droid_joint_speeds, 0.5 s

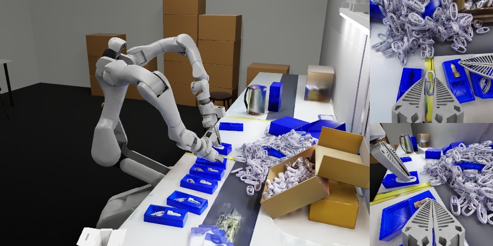R joints 39 -53 -165 -113 80 22 -7, 374 -99 46, 51 61 -60, 77 -64 1, 0. L joints -42 29 131 -111 -149 20 43, 359 43 82, 31 -10 -95, -38 -92 -3, 27. Base. Camera 270 -1696 836, -5 94 -34, 100 5 0

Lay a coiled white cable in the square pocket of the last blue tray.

[-0.06, -0.15, 0.16, -0.01, -0.09, -0.16, 0.03, 1.00, 0.02, -0.28, -0.11, 0.05, 0.41, 0.44, -0.44, 0.82, 0.000, 0.000, 0.000]
